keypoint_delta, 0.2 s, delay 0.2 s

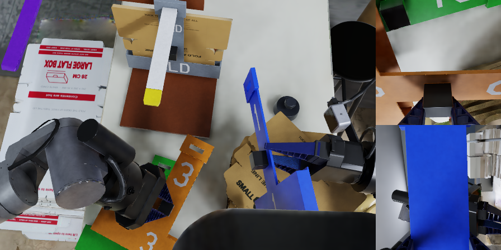R 133 607 184, -97 -6 23, -7 100 -2, 54. L -46 760 112, 39 92 -8, 46 -11 88, 26. Camera 891, 0 93 36, 100 0 0

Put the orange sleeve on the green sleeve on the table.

R500499500499518499501480500 L508532501469506427485485457
